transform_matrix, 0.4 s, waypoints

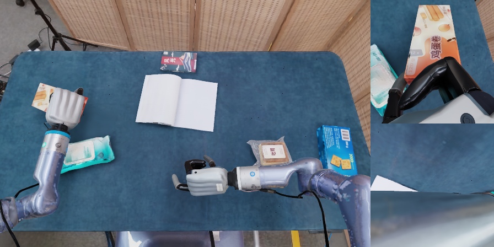R 366 -38 132, 42 27 -87, -53 85 1, 97, tips -34 68 137, -44 152 145, -40 75 88, -58 70 83, -71 71 70. L 541 341 168, 38 29 -88, 91 -29 30, 81, tips 5 79 134, 18 150 147, 25 77 92, 37 78 76, 51 81 63. Camera 222 -16 833, 38 0 -93, 1 -100 1
right matrix: -0.740 -0.525 0.421 0.366 -0.451 0.851 0.269 -0.038 -0.499 0.010 -0.866 0.132; gripper: 0.097; thumb: -0.034 0.068 0.137; index: -0.044 0.152 0.145; middle: -0.040 0.075 0.088; ring: -0.058 0.070 0.083; little: -0.071 0.071 0.070
left matrix: 0.173 0.910 0.378 0.541 0.912 -0.293 0.287 0.341 0.372 0.295 -0.880 0.168; gripper: 0.081; thumb: 0.005 0.079 0.134; index: 0.018 0.150 0.147; middle: 0.025 0.077 0.092; ring: 0.037 0.078 0.076; little: 0.051 0.081 0.063

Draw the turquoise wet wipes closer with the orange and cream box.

right matrix: -0.740 -0.526 0.420 0.366 -0.451 0.851 0.270 -0.037 -0.499 0.010 -0.866 0.132; gripper: 0.103; thumb: -0.034 0.069 0.137; index: -0.044 0.151 0.145
left matrix: 0.255 0.895 0.365 0.565 0.748 -0.422 0.513 0.344 0.613 0.142 -0.777 0.114; gripper: 0.035
